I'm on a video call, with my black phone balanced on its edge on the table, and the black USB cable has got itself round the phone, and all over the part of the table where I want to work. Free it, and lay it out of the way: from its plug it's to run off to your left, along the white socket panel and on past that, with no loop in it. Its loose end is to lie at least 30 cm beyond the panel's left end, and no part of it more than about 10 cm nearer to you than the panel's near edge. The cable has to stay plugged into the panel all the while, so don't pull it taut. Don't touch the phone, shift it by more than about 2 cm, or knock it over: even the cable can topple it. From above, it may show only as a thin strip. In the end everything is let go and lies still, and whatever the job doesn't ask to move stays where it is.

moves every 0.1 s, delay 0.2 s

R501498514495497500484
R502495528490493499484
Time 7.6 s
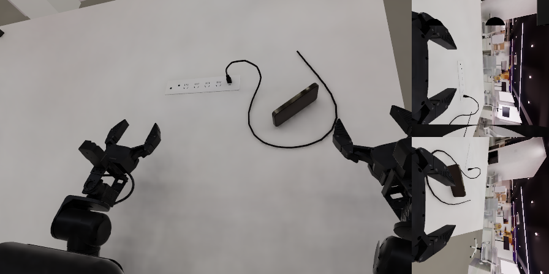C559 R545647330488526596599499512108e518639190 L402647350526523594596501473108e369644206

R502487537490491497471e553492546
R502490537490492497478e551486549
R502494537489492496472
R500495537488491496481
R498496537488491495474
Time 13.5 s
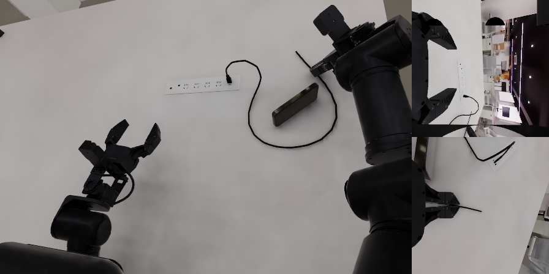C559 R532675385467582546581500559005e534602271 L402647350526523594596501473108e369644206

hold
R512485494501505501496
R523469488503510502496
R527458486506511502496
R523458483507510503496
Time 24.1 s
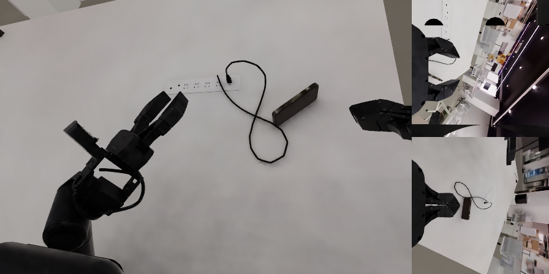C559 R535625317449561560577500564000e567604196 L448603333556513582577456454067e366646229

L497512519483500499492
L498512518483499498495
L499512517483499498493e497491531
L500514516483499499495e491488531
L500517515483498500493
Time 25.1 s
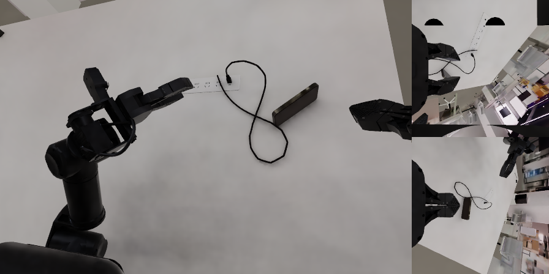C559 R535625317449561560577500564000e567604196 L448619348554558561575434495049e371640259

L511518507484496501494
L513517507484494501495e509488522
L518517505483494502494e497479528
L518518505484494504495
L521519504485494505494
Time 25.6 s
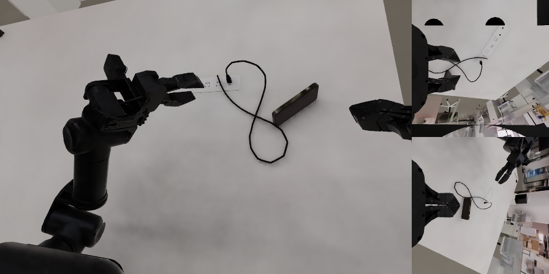C559 R535625317449561560577500564000e567604196 L452629352548576544575438523041e372632271

L523521504485493506495e500462536
L523523504485492508494e508461535
L523524504487492509495
L515515502492496505500
L513517502493497505495
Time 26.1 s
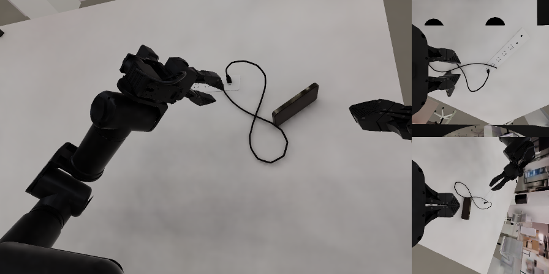C559 R535625317449561560577500564000e567604196 L463640354535590526575456550033e374617287

L515525504491494507500e525481514
L517522501492495507500e525481512
L512524504495496507500
L511528504496496507500
L510529502495496507500
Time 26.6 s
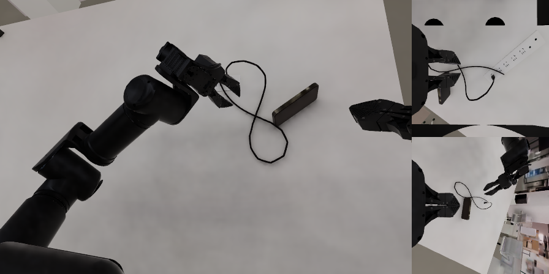C559 R535625317449561560577500564000e567604196 L471650355524596515575472561027e386608294

L506517502497497504500e513486506
L504513503499498503500e507485506
L501513505500499504500
L503515501498499503500
L503513500499499502500
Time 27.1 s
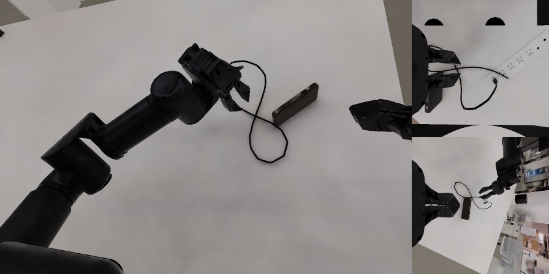C559 R535625317449561560577500564000e567604196 L476661356514598511574482565027e396603295

L503509501499499502500e507488504
L503508500e506485505
L500505504501499503500
L501507502
L502507500499499501500
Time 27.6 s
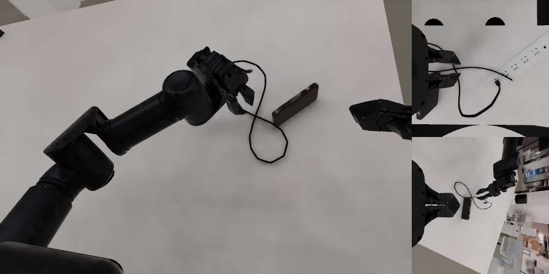C559 R535625317449561560577500564000e567604196 L477666356511599509573486566027e400600296

L501506501e505490502
L501504500e502490503
L498499503
hold
hold
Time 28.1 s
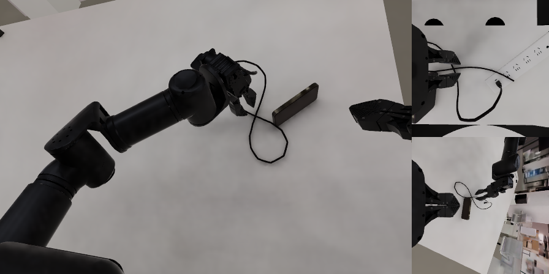C559 R535625317449561560577500564000e567604196 L478669356509599508573488567027e403597297

hold
L500503500500499500489
L500506500500500501489
L500507499500500501492
L500508499
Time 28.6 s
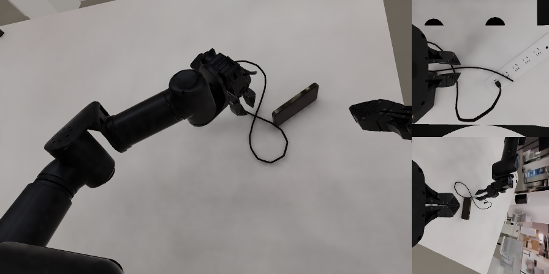C559 R535625317449562560577500564000e567604196 L478669356508599508573488568022e403597296

L500509500
L500508500
L500508499
L500508499
L500507499
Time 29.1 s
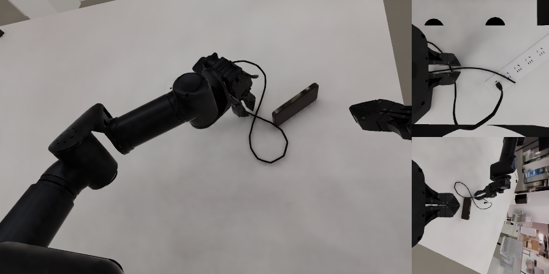C559 R535625317449562560577500564000e567604196 L478673356508599508573489568017e404598296

L500506500
L501506500
L500507499
L500506499
L500506500
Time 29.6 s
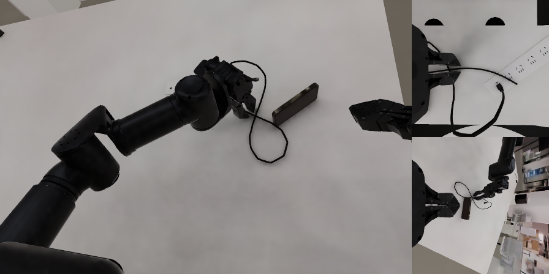C559 R535625317449562560577500564000e567604196 L478675356508599508573489568017e405599295

L500500500
L500500500
hold
hold
hold
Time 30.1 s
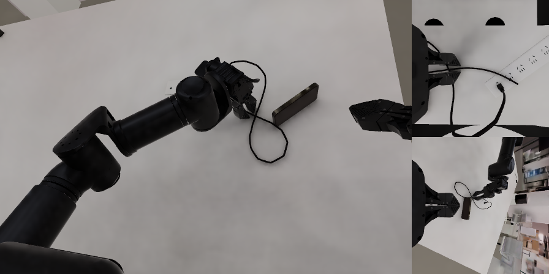C559 R535625317449562560577500564000e567604196 L478676356508599508573488568017e405599295

hold
L500502500
L500503500
L500503499
L500503499
L499503499
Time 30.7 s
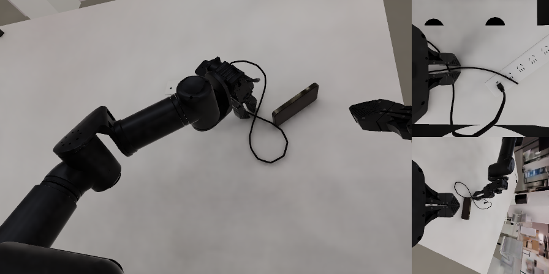C559 R535625317449562560577500564000e567604196 L478676357508599508573488568017e406599295

L499503499
L500503499
L499503499
L499503499
L500503499
L499503499500500500484
L499503499500500500484
L499503499500500500491
L499502499
L499502499
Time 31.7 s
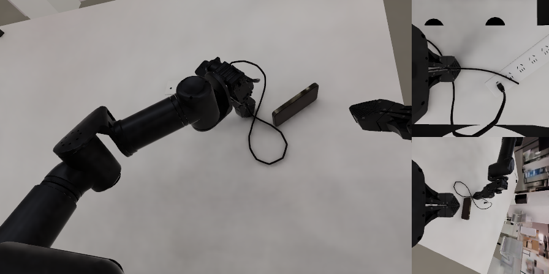C559 R535625317449562560577500564000e567604196 L478676357508599509573488567005e405599295

L499502499
L493485494500500497497
L488468489499500494497
L487457489500501492497
L489454488501502493497
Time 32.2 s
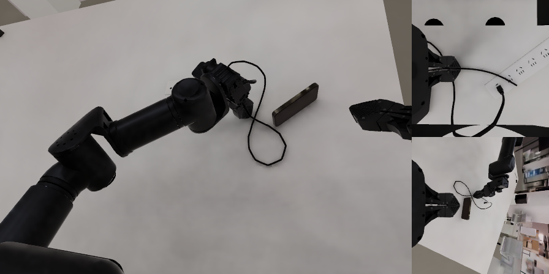C559 R535625317449562560577500564000e567604196 L476673355510599508572487568005e400600296

L486455489501502494497
L486455491502502494497
L484455492503501495497
L483455492503501495497e468482502
L491472496502502497497e481486502
